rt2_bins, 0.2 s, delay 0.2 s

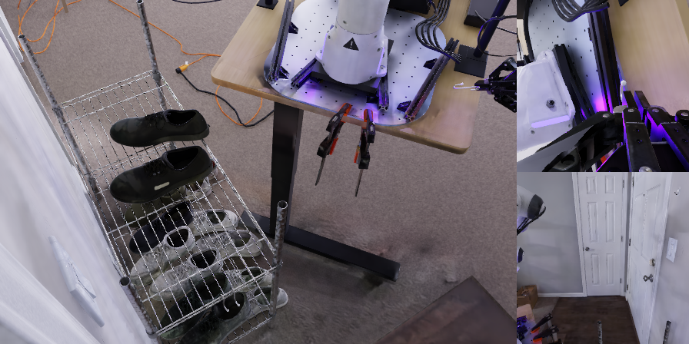R -3 314 89, -37 -72 -59, 26 52 -81, 5. Camera 947 127 863, -54 -22 -81, -38 93 0

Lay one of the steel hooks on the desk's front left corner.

0 128 128 116 128 128 128 255
